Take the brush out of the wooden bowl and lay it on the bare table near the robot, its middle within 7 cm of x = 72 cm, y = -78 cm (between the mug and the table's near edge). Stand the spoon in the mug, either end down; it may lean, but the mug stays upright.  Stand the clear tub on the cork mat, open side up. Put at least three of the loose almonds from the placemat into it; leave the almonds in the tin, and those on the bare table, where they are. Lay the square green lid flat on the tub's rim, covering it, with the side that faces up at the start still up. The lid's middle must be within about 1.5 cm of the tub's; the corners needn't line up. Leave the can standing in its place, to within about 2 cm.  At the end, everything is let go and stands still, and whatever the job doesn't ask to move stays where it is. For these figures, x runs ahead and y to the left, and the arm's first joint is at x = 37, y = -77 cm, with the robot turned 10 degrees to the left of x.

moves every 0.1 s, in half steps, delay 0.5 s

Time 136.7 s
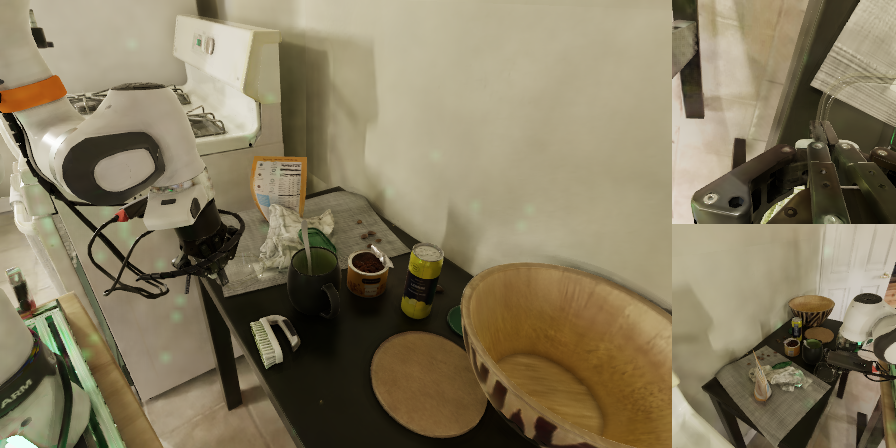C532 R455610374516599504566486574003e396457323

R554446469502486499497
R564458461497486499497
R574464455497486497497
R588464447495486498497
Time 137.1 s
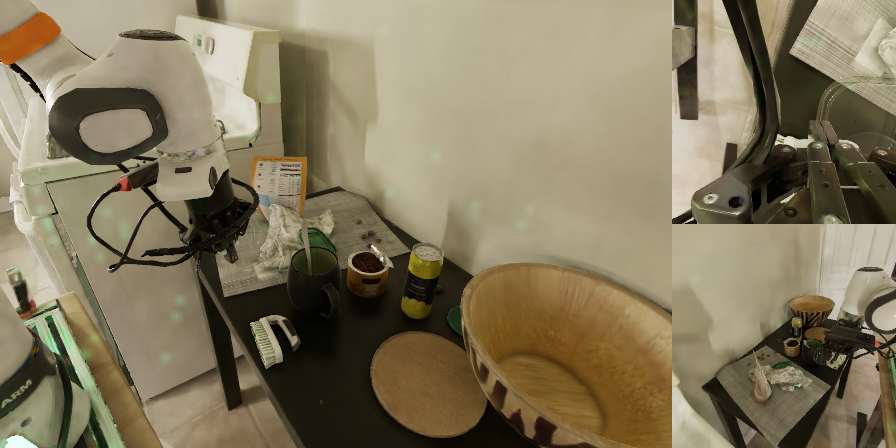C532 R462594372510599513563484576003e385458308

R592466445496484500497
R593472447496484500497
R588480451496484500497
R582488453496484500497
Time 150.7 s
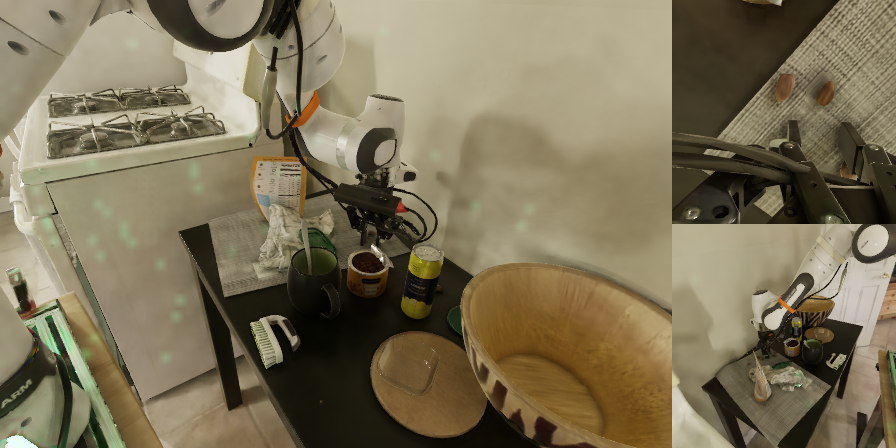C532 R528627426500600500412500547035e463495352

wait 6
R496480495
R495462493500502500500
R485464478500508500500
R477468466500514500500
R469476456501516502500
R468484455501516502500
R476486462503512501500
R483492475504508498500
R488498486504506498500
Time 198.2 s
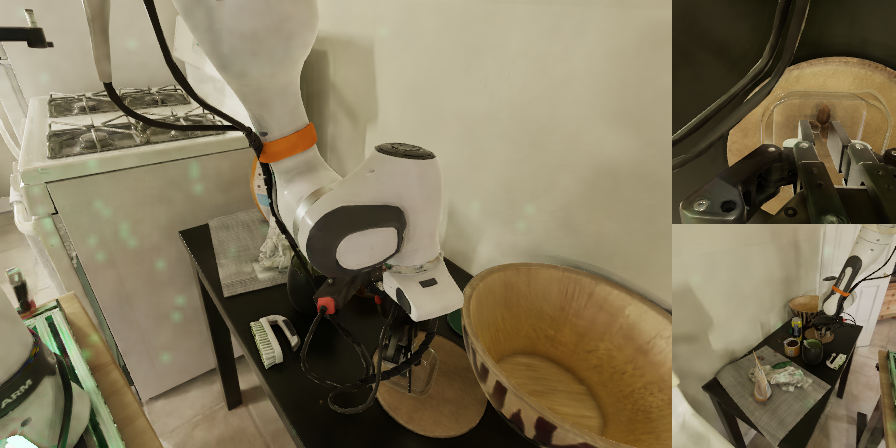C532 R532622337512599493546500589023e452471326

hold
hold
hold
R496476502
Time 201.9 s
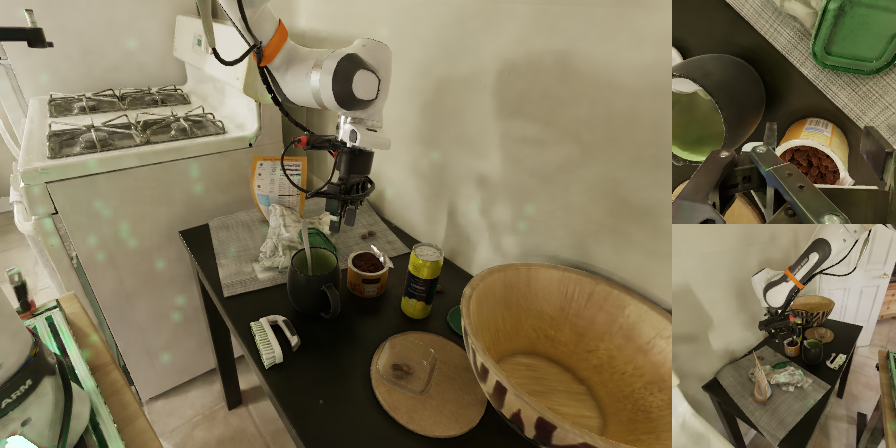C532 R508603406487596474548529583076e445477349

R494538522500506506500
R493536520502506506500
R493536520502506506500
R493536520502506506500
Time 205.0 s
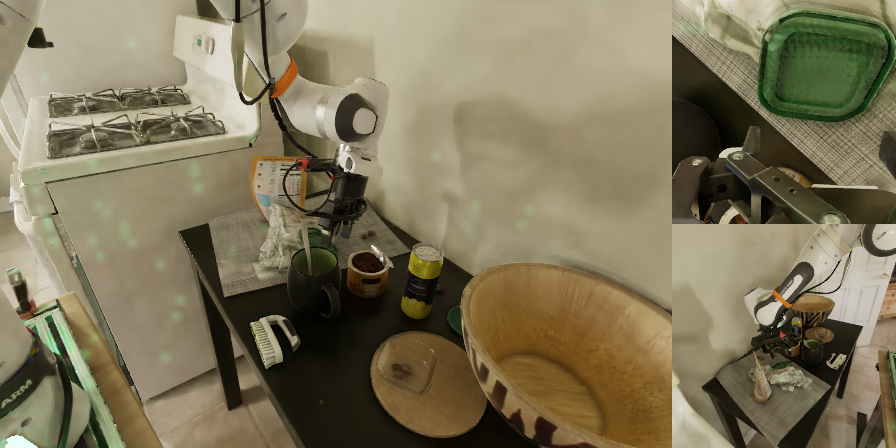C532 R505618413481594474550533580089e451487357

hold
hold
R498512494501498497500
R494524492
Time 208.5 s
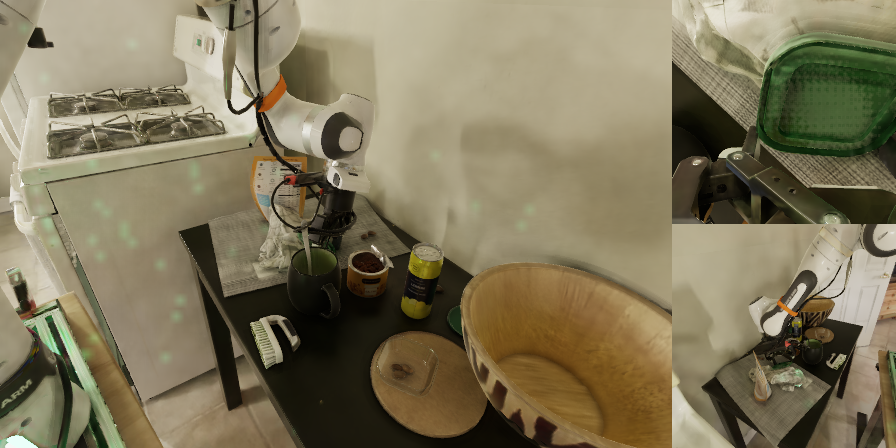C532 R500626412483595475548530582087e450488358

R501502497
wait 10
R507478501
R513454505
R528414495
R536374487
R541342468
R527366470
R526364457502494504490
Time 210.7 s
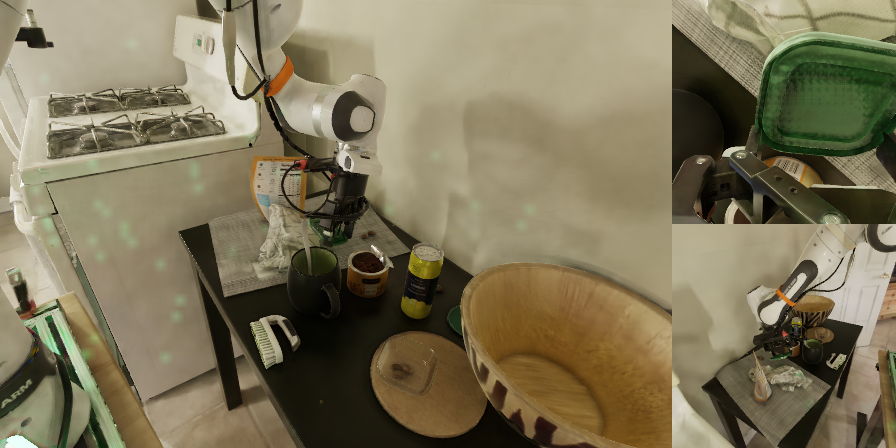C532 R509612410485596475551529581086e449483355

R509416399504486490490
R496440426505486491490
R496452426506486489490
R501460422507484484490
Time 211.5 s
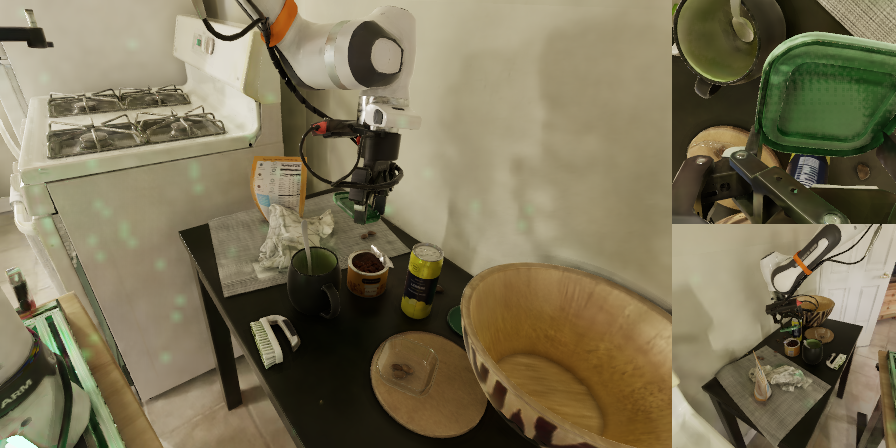C532 R521589391496597475550524583086e441469339

R505470407506482478490
R497474424507484484490
R496480422506486483490
R500486420506484483490
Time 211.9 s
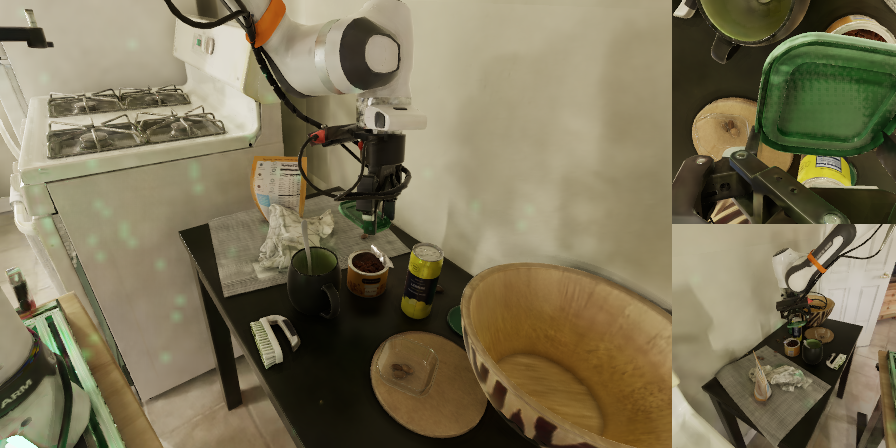C532 R525587380506597476549518586086e436464333

R506492409504484479490
R500490426504488483490
R501502428505492485490
R504512431505492485490
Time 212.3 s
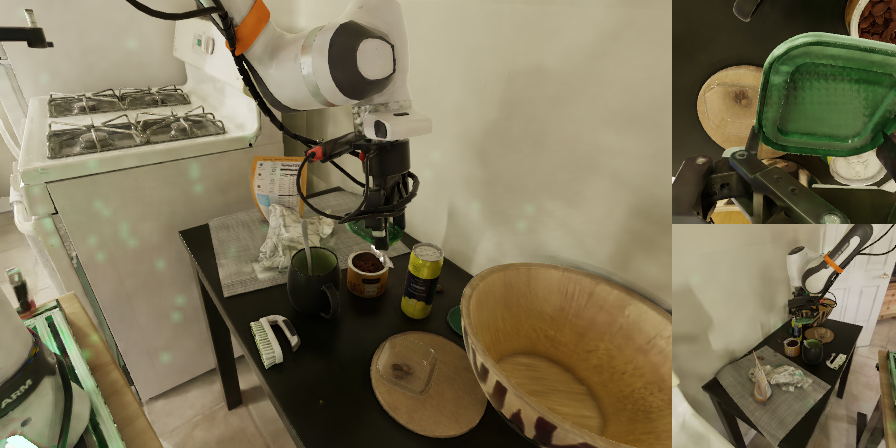C532 R529586368517596479546512588086e432461326

R510524425504492483490
R505518439504494488490
R506532446504496490490
R511544452503496490490
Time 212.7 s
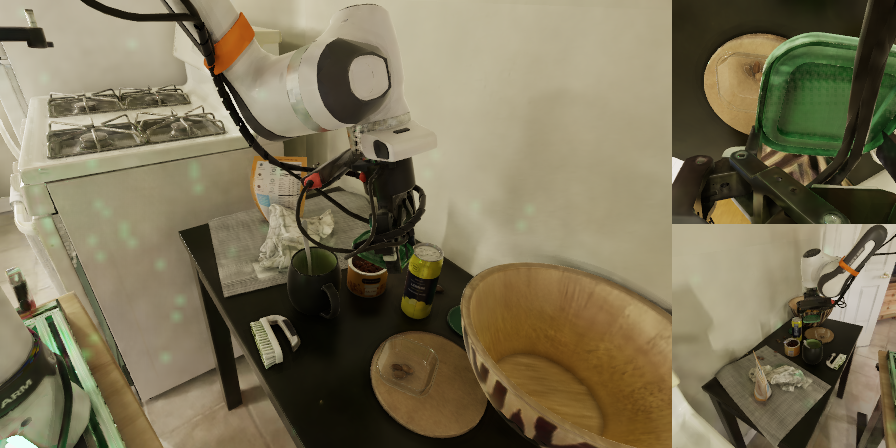C532 R532587357527594481541507591086e430459322

R516560450503496490490
R512550461501498493490
R517556463501498493490
R522558465501498493490
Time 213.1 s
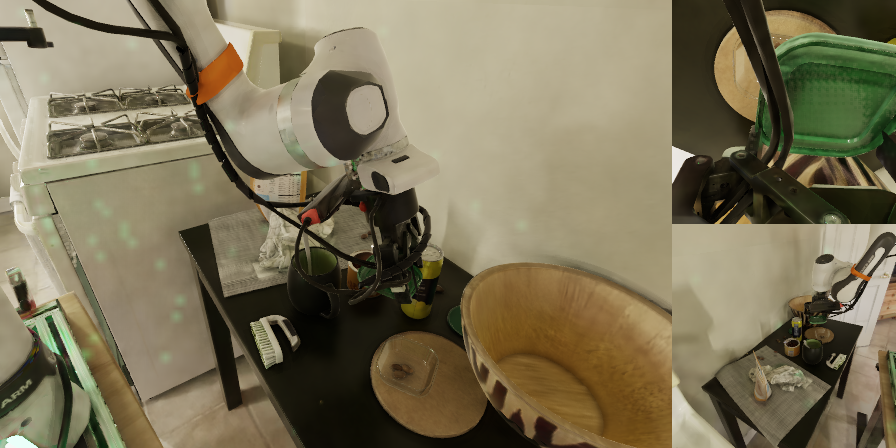C532 R534592347534592483538503593086e432460320

R529558465503498492490
R528544473502500495490
R532538483
R534532493
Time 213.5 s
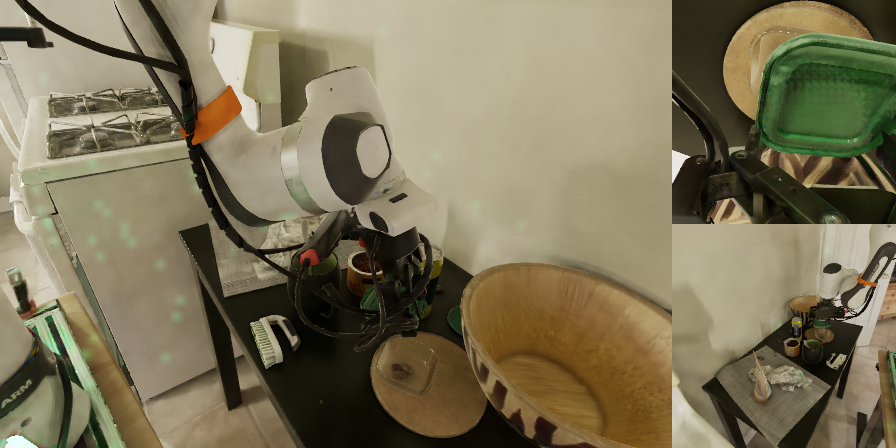C532 R535601340538591483536502593086e437462321

R533528497
R532522498
R528518499
R527512502
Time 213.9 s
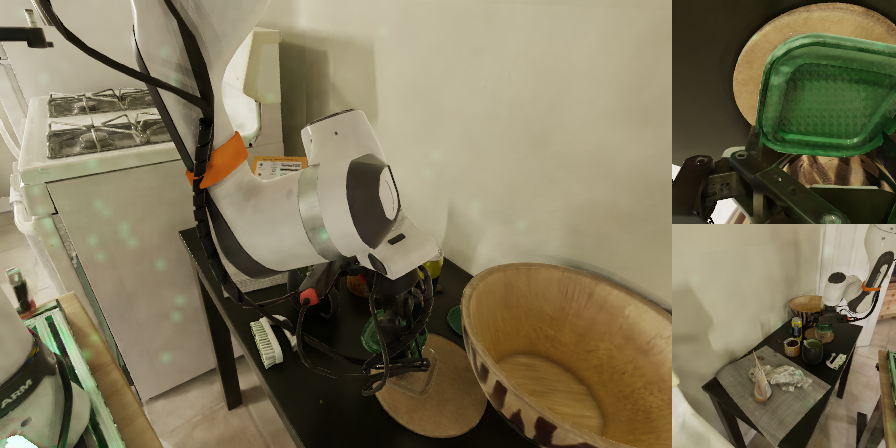C532 R536610335539591484536501593086e445466324

R525508503
R523508504
R523506504
R523506504
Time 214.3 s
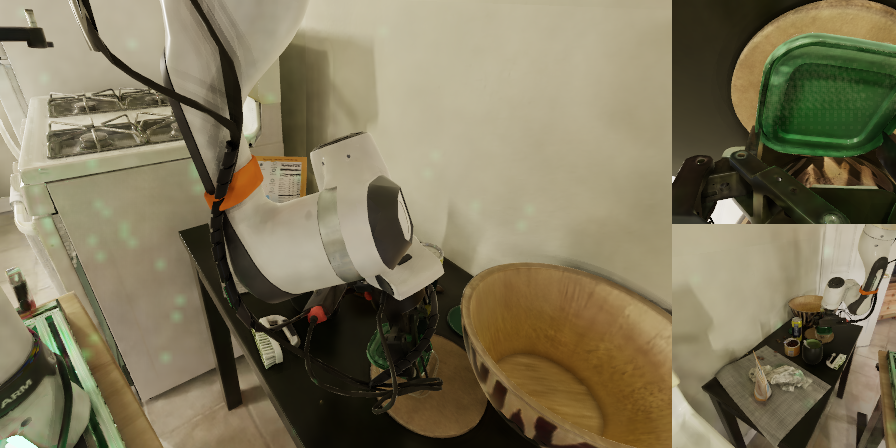C532 R539615333539591484536501593086e450469327

R520502507
R517496506
R513496505
R510496504
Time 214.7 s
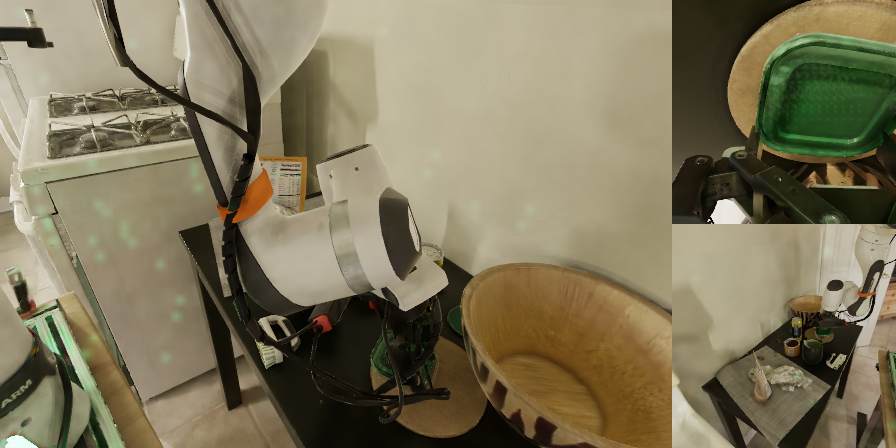C532 R540618333539591484536501593086e452472328

R510494504
R510494504
R510496504
R508496503
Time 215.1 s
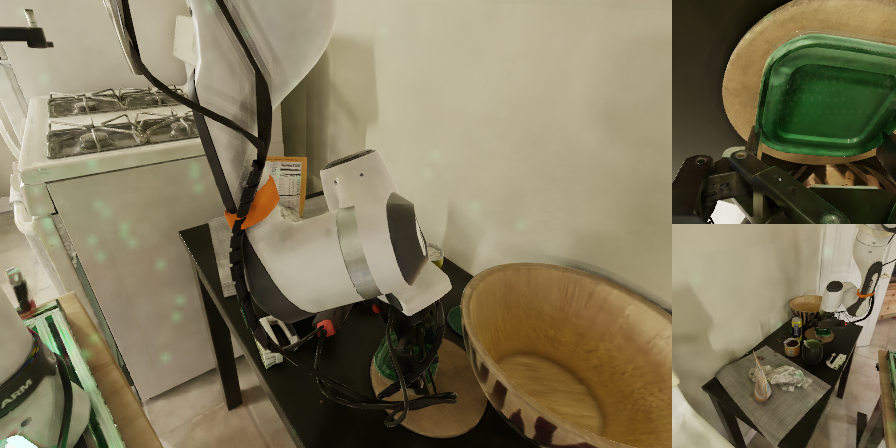C532 R542619333540590484536500593086e454473329

R505496502
R501496502
hold
R498496501
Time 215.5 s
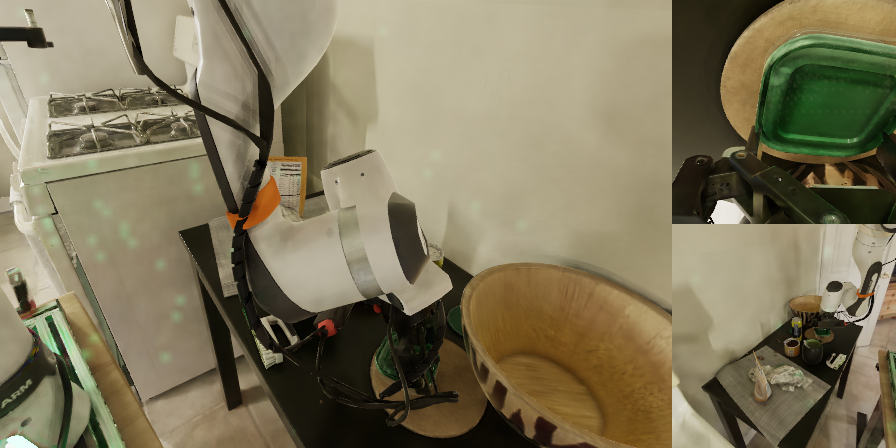C532 R542618333540590484536500593086e454473330

hold
hold
hold
hold
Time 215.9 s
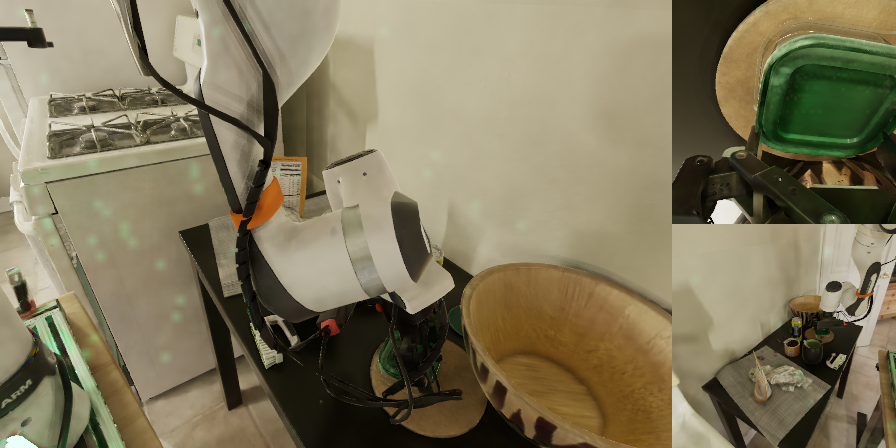C532 R543618334541590485536500593086e454473330

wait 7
R497500497
R497500497
R497500497
R497500497500500500514
hold
hold
hold
hold
hold
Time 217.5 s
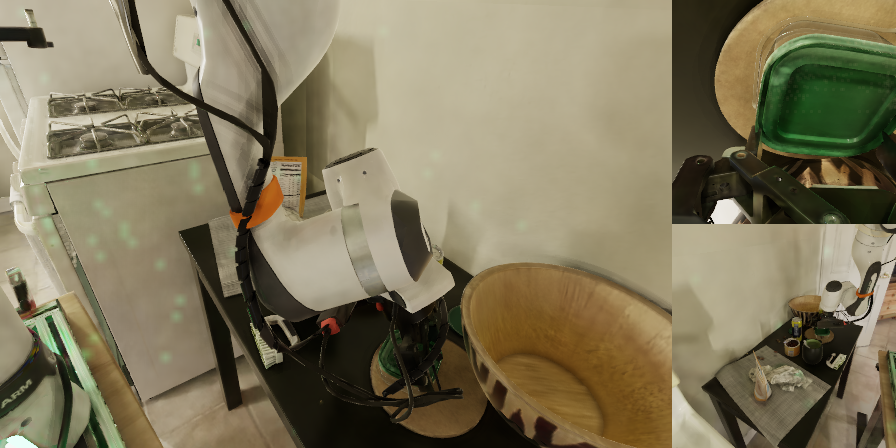C532 R543618334541590485536500593086e454473330

hold
hold
hold
hold
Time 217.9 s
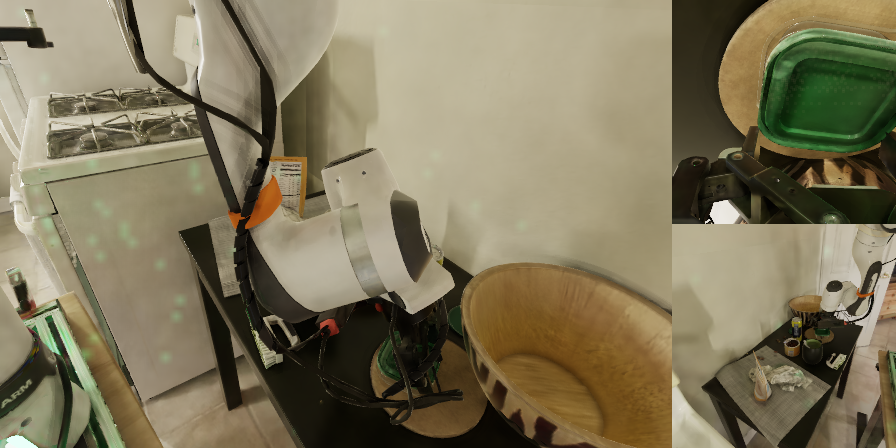C532 R543618333541590484536500593089e454473330

R500488500
R500476500
R489450505
R475428508
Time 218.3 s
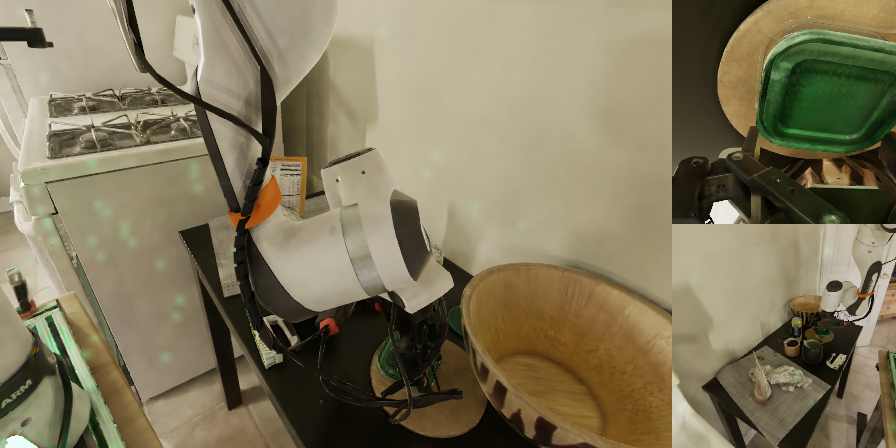C532 R543618333541590485536500593089e453472329

R460408508
R447394509
R445402503
R447412498
R458444491
R471470488495498504500
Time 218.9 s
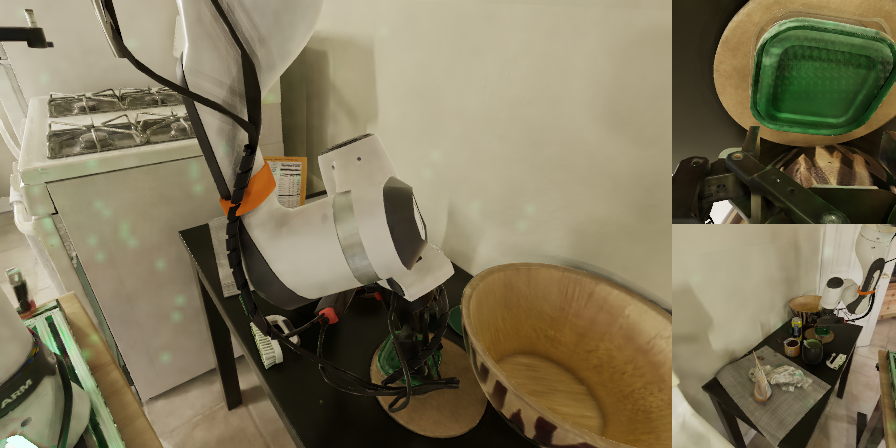C532 R542610336542589486536498593089e448468326

R481490486495498504500
R490500487495500504500
R497502486495500504500
R499500487495498504500
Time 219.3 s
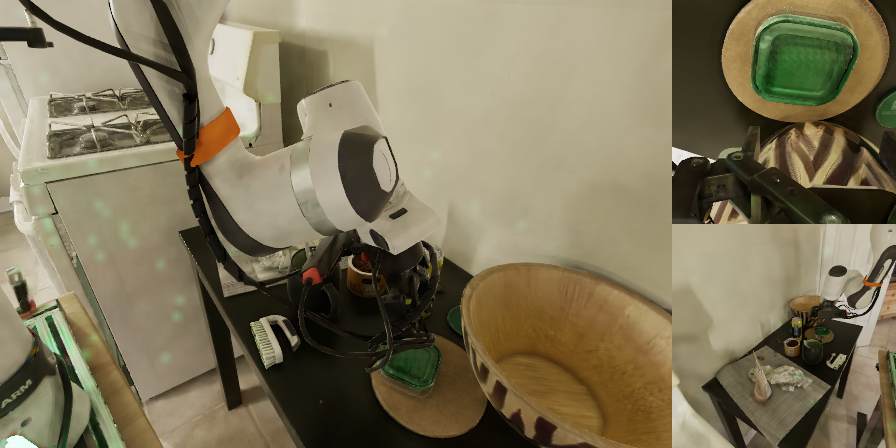C532 R537597338543589486536497593089e437461319

R501500491495498504500
R502498495
hold
hold
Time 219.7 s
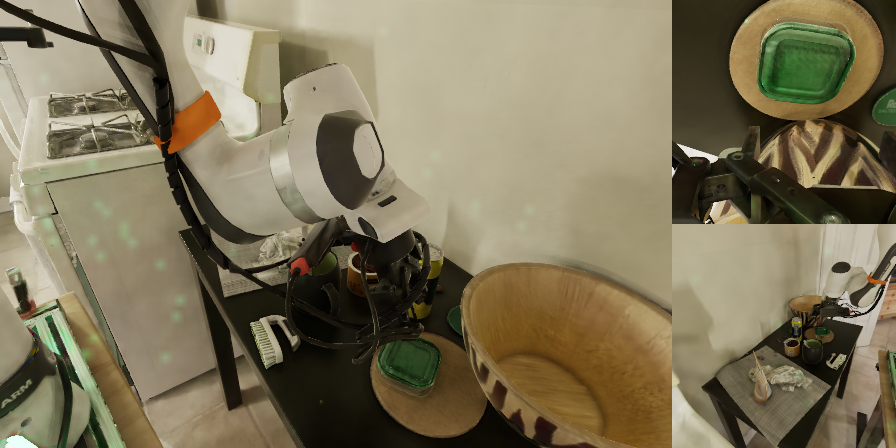C532 R534596338543589486536497593089e433460317

hold
hold
hold
hold
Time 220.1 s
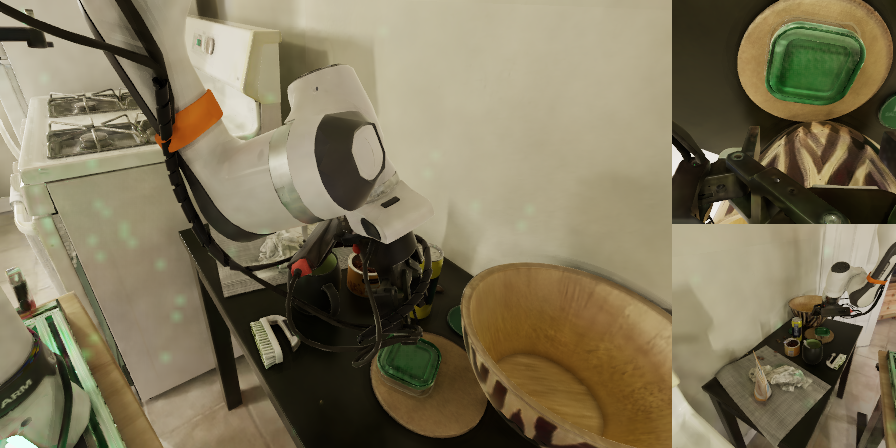C532 R534596337541590485535500594089e433460317

hold
hold
hold
hold
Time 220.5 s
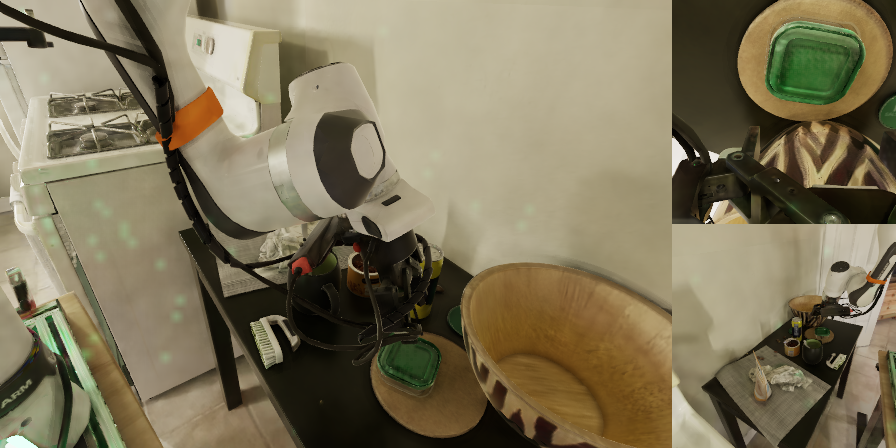C532 R534596337541590485535500594089e433460317

hold
hold
hold
hold
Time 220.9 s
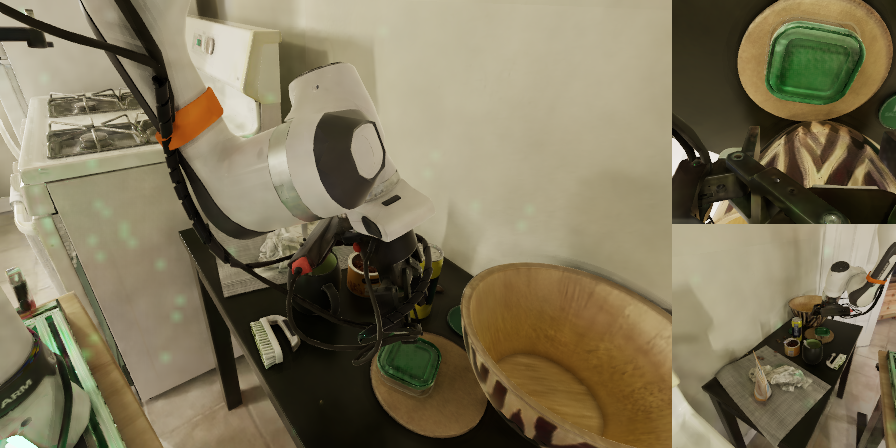C532 R534596337541590485535500594089e433460317

hold
hold
hold
hold
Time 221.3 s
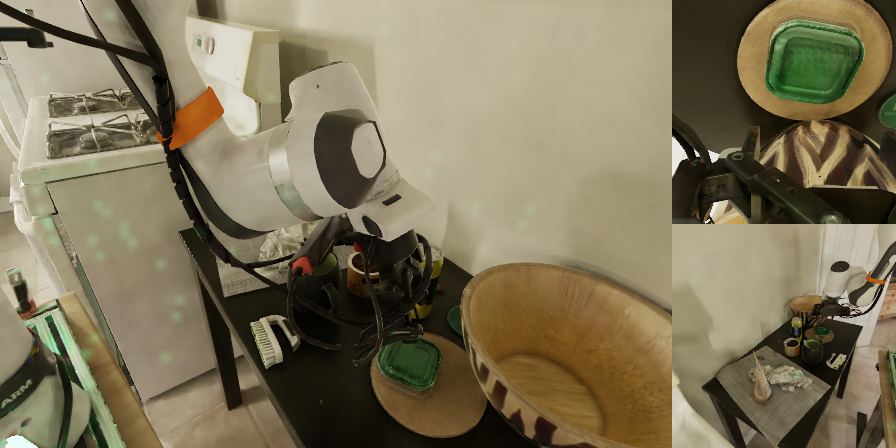C532 R534596337541590485535500594089e433460317

done
